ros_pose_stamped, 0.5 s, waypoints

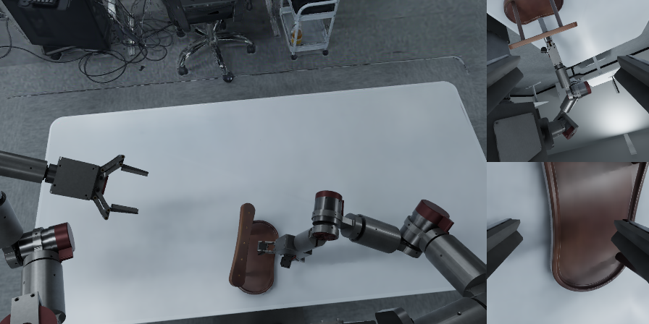R 238 -34 48, 4 31 -95, 26 92 31, 82. L 358 290 403, -9 -81 -57, 89 -32 32, 82. Camera 33 55 1239, 42 -2 -91, -9 -100 -2
right_pose: {position: {x: 0.2379, y: -0.0341, z: 0.0483}, orientation: {x: 0.133, y: 0.979, z: 0.156, w: 0.001}}
right_gripper: {position: 0.0819}
left_pose: {position: {x: 0.3579, y: 0.2896, z: 0.4032}, orientation: {x: 0.764, y: 0.451, z: -0.276, w: 0.370}}
left_gripper: {position: 0.0816}

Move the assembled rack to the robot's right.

right_pose: {position: {x: 0.2360, y: -0.0430, z: 0.0206}, orientation: {x: 0.126, y: 0.983, z: 0.135, w: 0.015}}
right_gripper: {position: 0.0826}
left_pose: {position: {x: 0.3582, y: 0.2896, z: 0.4032}, orientation: {x: 0.764, y: 0.451, z: -0.276, w: 0.370}}
left_gripper: {position: 0.0824}
